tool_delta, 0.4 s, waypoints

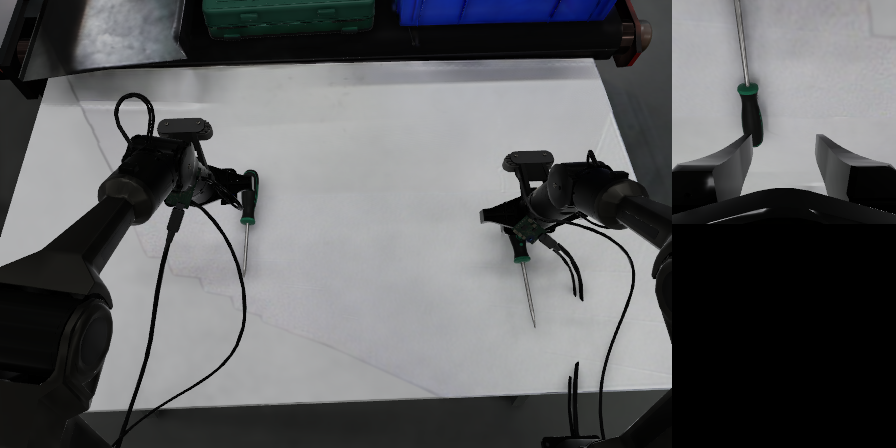R 305 760 363, -1 98 21, -100 0 -4, 30. L -212 684 387, -1 94 34, -100 0 -4, 58. Camera 790, -1 90 44, 100 1 0

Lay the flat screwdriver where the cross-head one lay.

R503500513500500500470 L500500500500500500501
